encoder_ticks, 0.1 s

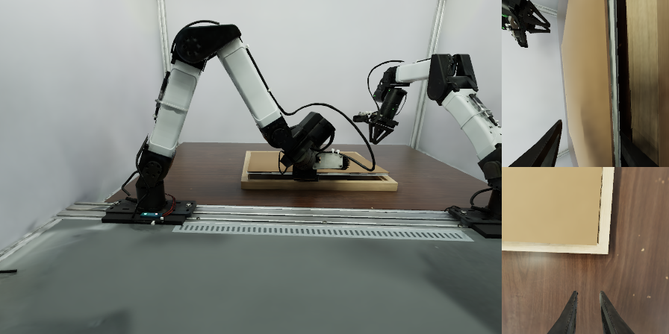R joints 8 143 137 -84 -18 -86, 471 -282 82, -3 30 -95, 100 7 -1, 30. L joints -79 112 53 17 -48 50, 206 -3 58, 82 -34 -45, -46 7 -89, 62. Camera -560 130 303, 95 6 -31, 6 -100 0
2137,3673,3608,1095,1843,1065,30,1146,3325,2649,2246,1499,2616,62

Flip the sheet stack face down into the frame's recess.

2137,3673,3608,1095,1843,1065,30,1194,3272,2719,2097,1670,2523,78
